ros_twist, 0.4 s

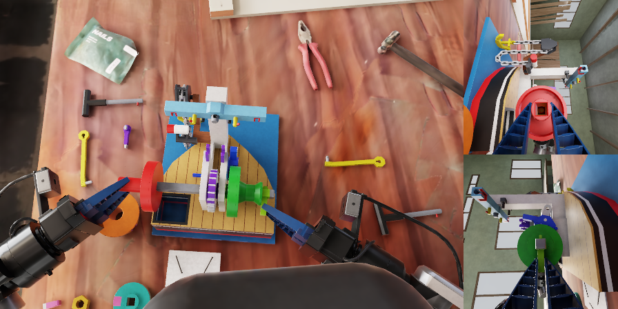R 276 -81 135, 63 78 -2, 0 -2 -100, 9. L 340 168 134, 59 -81 3, -2 2 100, 26. Camera 134 -7 775, 37 -3 -93, -7 -100 0

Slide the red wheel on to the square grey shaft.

right_twist: {linear: {x: 0.000, y: 0.000, z: 0.000}, angular: {x: 0.00, y: 0.00, z: 0.00}}
right_gripper: {position: 0.000}
left_twist: {linear: {x: -0.002, y: -0.018, z: 0.001}, angular: {x: 0.00, y: 0.00, z: 0.00}}
left_gripper: {position: 0.011}
